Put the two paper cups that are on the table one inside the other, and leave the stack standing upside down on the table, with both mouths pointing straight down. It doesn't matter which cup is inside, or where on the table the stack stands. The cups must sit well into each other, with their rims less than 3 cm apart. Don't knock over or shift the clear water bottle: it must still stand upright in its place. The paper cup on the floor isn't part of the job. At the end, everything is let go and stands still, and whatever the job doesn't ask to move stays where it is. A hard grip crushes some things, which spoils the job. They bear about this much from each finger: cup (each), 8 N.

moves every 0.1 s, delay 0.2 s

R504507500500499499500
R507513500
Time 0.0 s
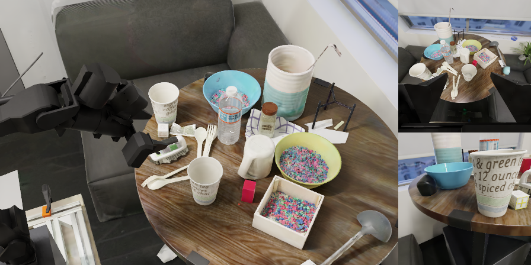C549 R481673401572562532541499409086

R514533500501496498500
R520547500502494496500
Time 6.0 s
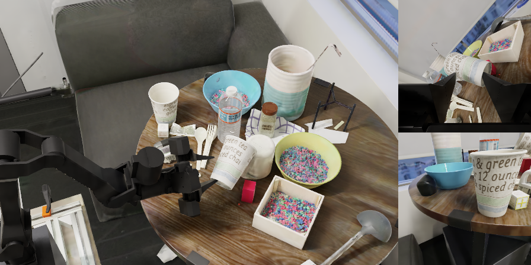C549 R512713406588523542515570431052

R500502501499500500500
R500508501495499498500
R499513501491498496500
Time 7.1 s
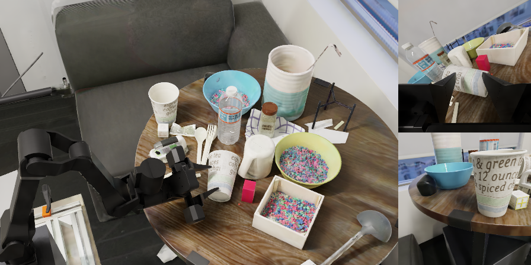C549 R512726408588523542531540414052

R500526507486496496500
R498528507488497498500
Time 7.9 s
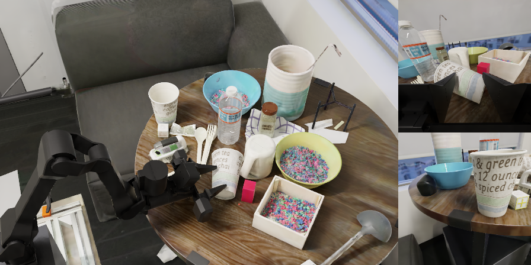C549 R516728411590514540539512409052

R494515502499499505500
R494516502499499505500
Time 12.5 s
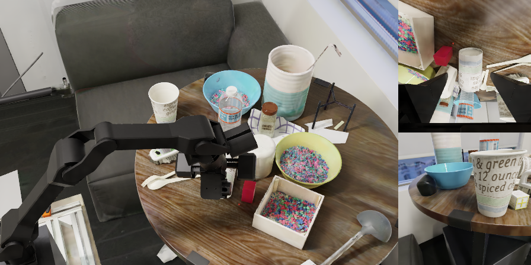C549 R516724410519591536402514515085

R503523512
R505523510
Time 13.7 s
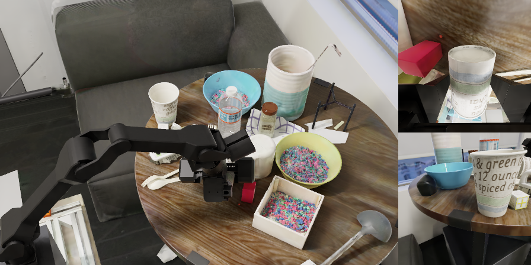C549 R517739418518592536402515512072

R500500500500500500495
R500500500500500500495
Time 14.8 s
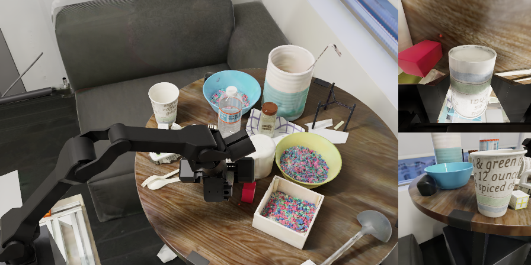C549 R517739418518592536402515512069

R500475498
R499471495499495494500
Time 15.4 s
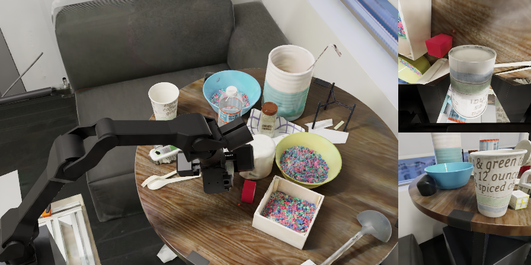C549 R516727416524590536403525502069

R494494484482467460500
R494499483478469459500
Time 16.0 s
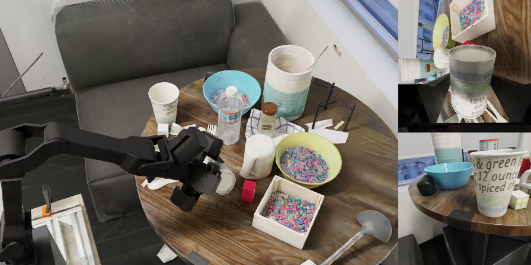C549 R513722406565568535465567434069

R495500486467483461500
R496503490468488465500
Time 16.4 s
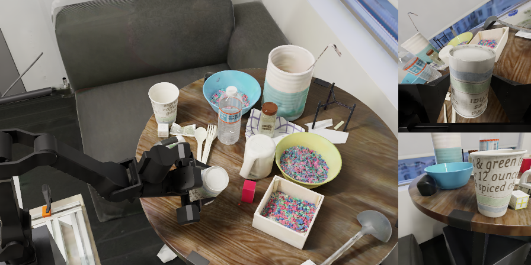C549 R510721401585542532517535408069

R500509499486498486500
R501507500493499494500
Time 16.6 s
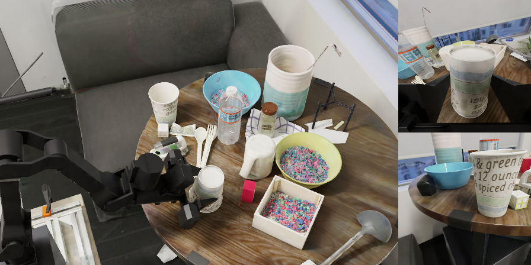C549 R510723400591530530527511404069

R500506500497499497500
hold
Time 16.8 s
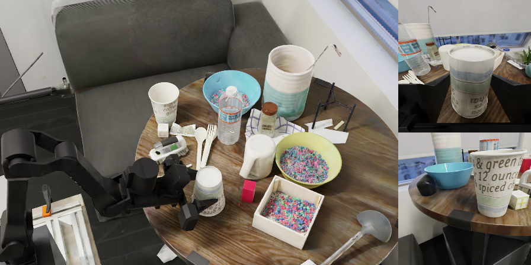C549 R510724399592525529529502404069

hold
hold
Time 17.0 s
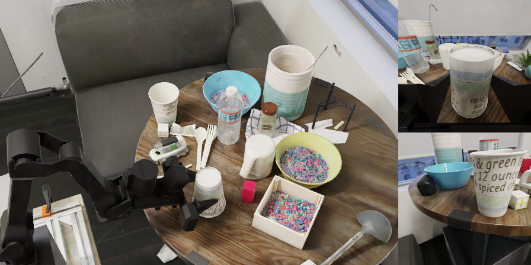C549 R510725399593524529530499404069

hold
R500503500
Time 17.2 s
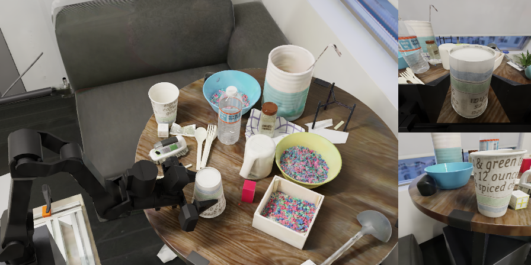C549 R510726399593524529530500404069

R500506499
R500510499
R500513500
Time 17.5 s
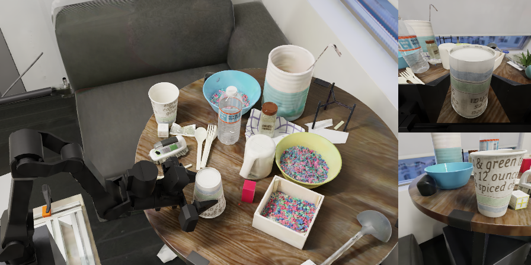C549 R510726399593524529530500404069

R500511500
R500509500
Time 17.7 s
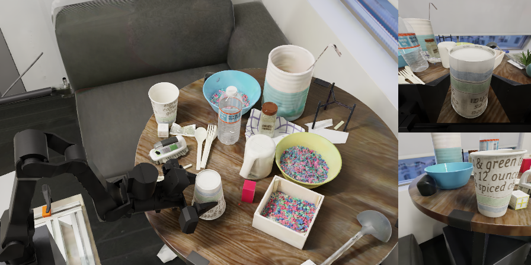C549 R510728399593524529530500404069

R500504499500501500517
R500501500500500500517
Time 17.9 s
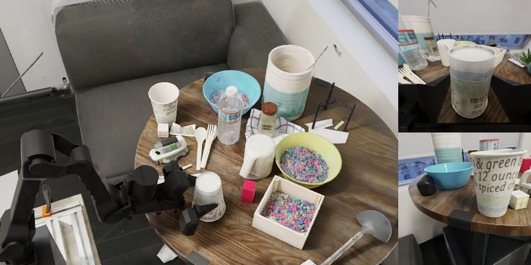C549 R510730399593524529530500404069

R499501500500500501509
hold
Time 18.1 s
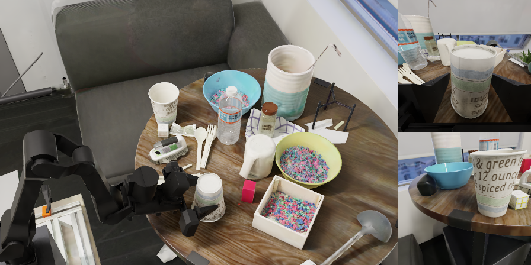C549 R510731399593524529530500404083

hold
hold
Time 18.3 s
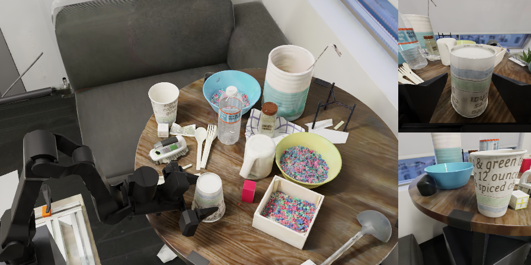C549 R510731399593524529530500404086

hold
hold
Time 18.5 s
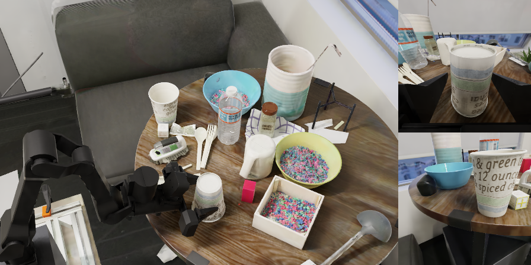C549 R510731399593525529529500404085

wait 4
R496500498
R490499497
R482493494
R475487492
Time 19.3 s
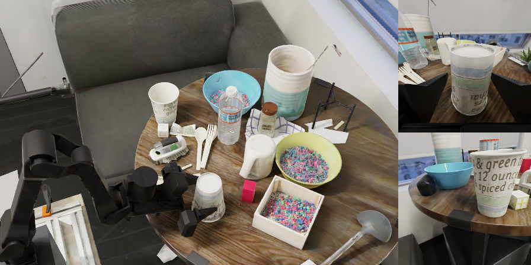C549 R509731399593525529529500404085

R473482493
R473478494
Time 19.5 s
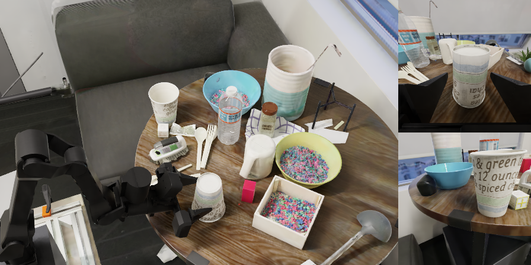C549 R505729398593524529529500404085

R478476510500498500500
R481476525500496500500
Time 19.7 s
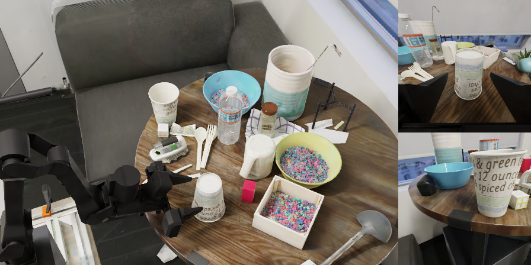C549 R499725396593524529530500404085

R479476545500493500500
R475477558500490500500
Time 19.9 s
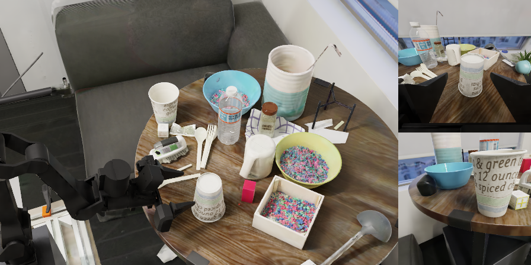C549 R494719401592524531532500405085

R473483567501489500500
R473490567501489500500
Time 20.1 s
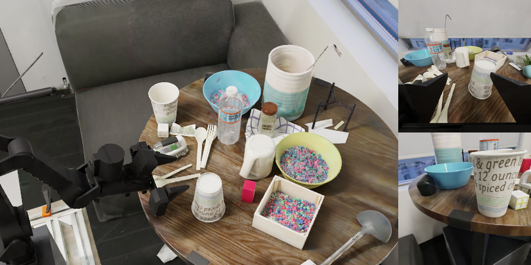C549 R491716409590524536537500407085

R472496569500489500500
R472499568500489500500
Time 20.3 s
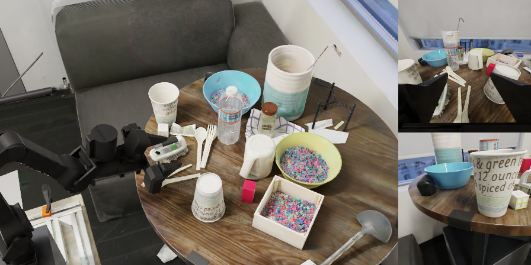C549 R484712426586524545546500411085

R472501568500489501500
R472500568500489501500
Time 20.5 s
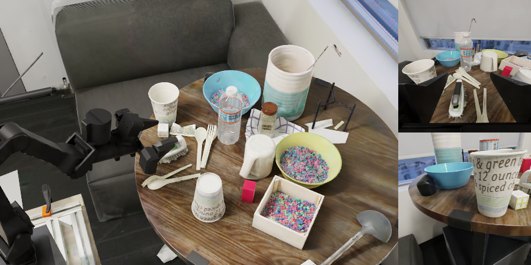C549 R480712436583524550551500414085

R475499561500490500500
R478500553500492500500
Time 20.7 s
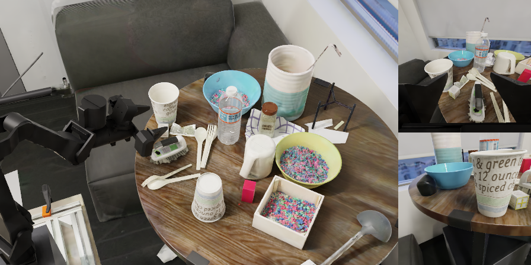C549 R474712450579525556558500418085

R487501532500495500500
R493500517
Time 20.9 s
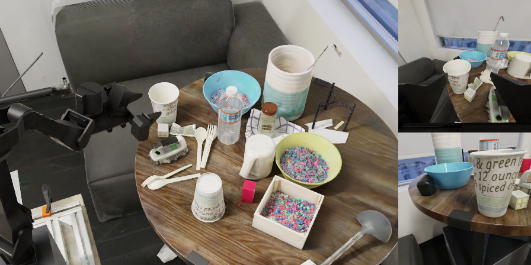C549 R469712462575525561563500423085

R499501505
R500500502
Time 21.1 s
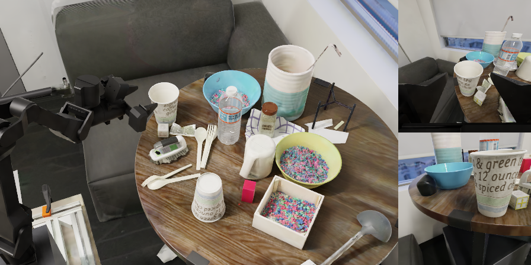C549 R467713468573525564566500425085

hold
hold
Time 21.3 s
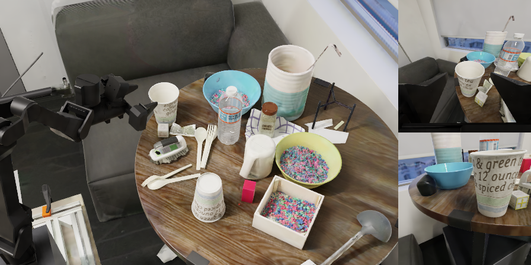C549 R467713469573525564566500425085

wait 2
R500504501501501499500
R501506501502502498500
R507515505504502495500
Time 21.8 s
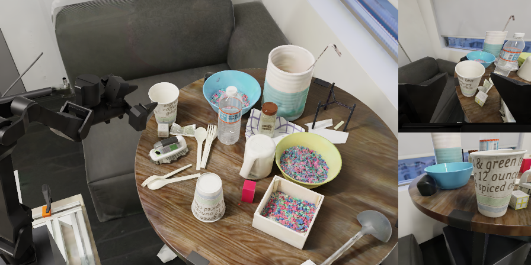C549 R467713469573525564566500425085

R513523509506502493500
R518526513507502492500
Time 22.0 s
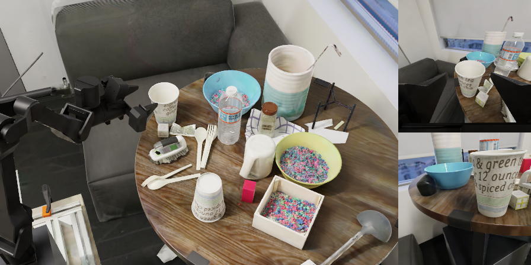C549 R467715469574522563565500424085

R520525515507502491500
R521524515507502491500
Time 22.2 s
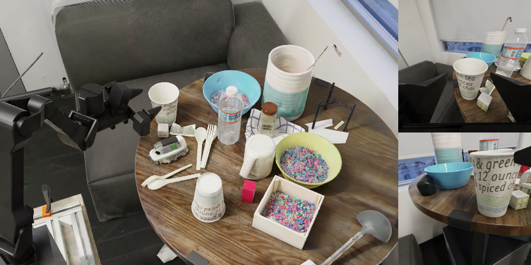C549 R470720471576515563564501423085

R521523514507503492500
R514515510504502495495
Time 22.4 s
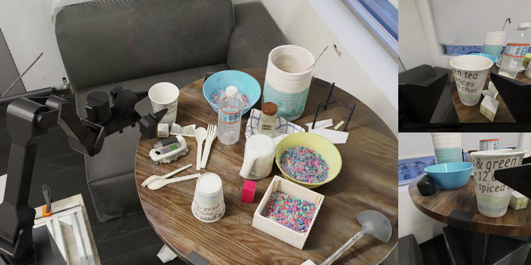C549 R474725474578507562563500422085

R508507506502501497495
R503502502500500499495
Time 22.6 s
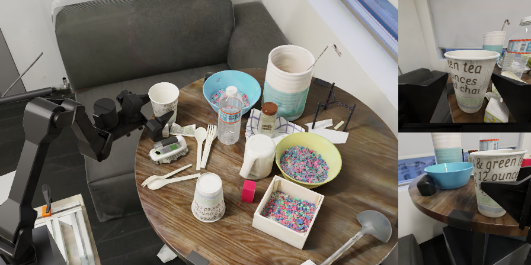C549 R478729477579501561561501421084

R501500501500500500495
R500500500500500500495
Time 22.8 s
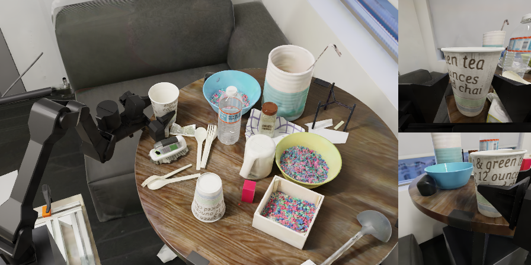C549 R479731478579499561561501421079

R500500500500500500495
R500500500500500500495
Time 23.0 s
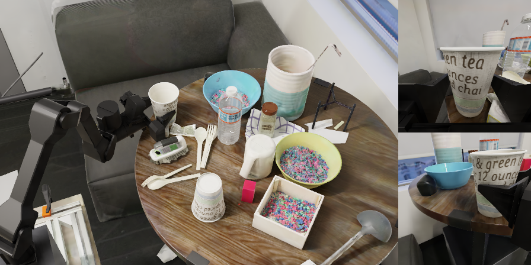C549 R479731478580499561561500420072

R500500500500500500495
R500500500500500500495
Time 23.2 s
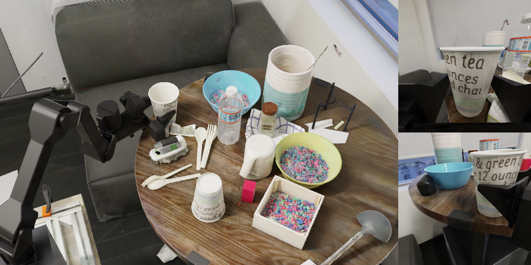C549 R479731478580499561561500420072

R500500500500500500495
R500500500500500500495
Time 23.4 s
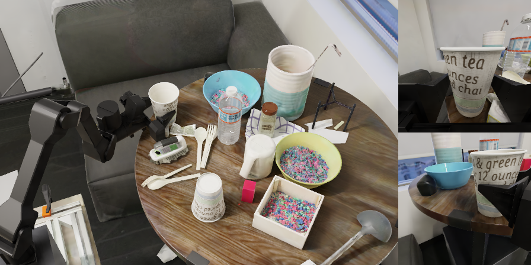C549 R479731478580499561561500420071

R500499500500500500509
hold
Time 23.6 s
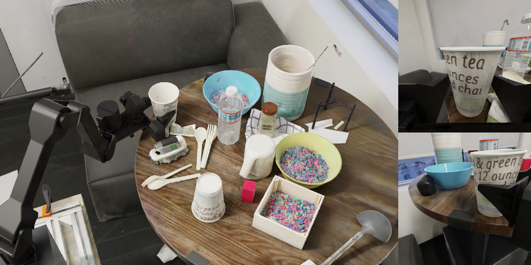C549 R479731478580499561561500420071

R500495500
R500491500
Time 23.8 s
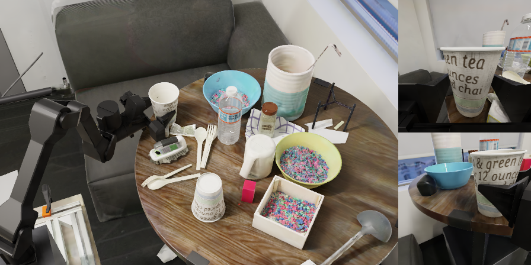C549 R479731478580499561561500420071

R500477500
R500466500
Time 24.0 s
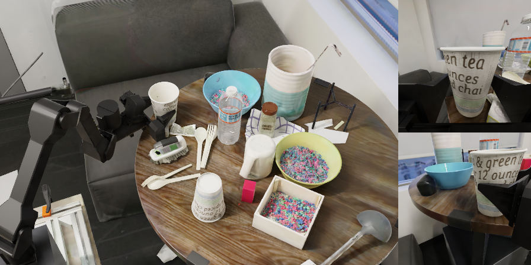C549 R479730478580500561561500420071

R501459498501500500500
R501458495502500501500
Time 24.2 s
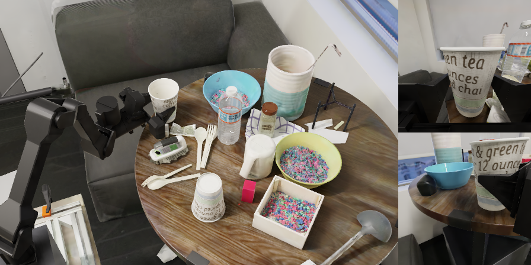C549 R480725478580500561561500420071

R505459486509501507500
R507459478515502512500
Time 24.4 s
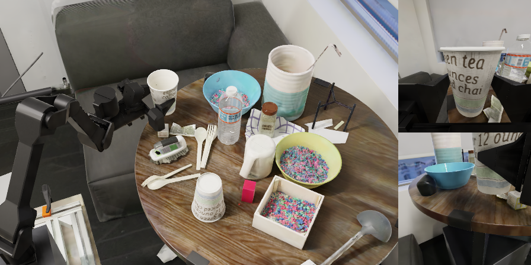C549 R480716478580499560560501420071

R513469466527504521500
R516478459535504526500
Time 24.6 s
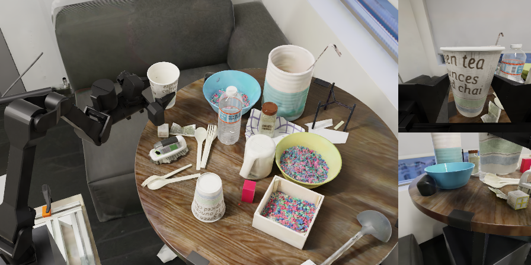C549 R481708474580499559559510420071

R518490453543505531500
R519496451546505532500
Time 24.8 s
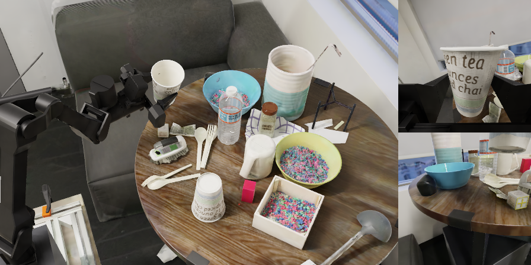C549 R483702467582500557553534423071

R519500450548506531500
R520501450549506530500
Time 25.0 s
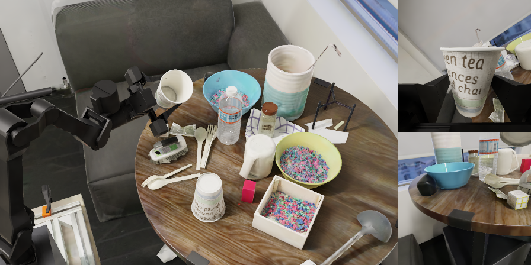C549 R487700458585501553539566436071

R520500450551507529500
R521499450551507529500
